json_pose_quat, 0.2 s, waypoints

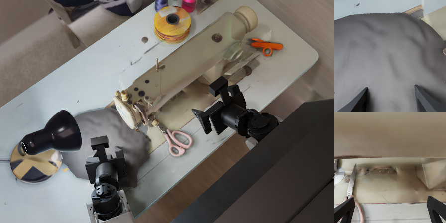R 368 -242 150, 80 0 -60, -1 -100 -1, 89. L 468 45 28, 67 -36 -65, -48 -88 0, 55. Camera 165 70 982, 28 -24 -93, -64 -77 0
{"right": {"position": [0.368, -0.242, 0.150], "rotation": [0.000, -0.894, 0.006, -0.448], "gripper": 0.089}, "left": {"position": [0.468, 0.045, 0.028], "rotation": [0.102, 0.879, -0.226, 0.406], "gripper": 0.055}}

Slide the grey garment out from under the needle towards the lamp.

{"left": {"position": [0.460, 0.051, 0.021], "rotation": [0.105, 0.881, -0.235, 0.396], "gripper": 0.056}}
